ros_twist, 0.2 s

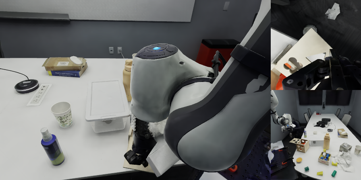R 318 298 179, -3 -1 -100, 15 99 -1, 1. Camera 180 496 611, 57 -59 -58, -70 -72 4

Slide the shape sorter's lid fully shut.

twist: {linear: {x: -0.056, y: 0.075, z: -0.096}, angular: {x: 0.02, y: -0.01, z: 0.01}}
gripper: {position: 0.000}
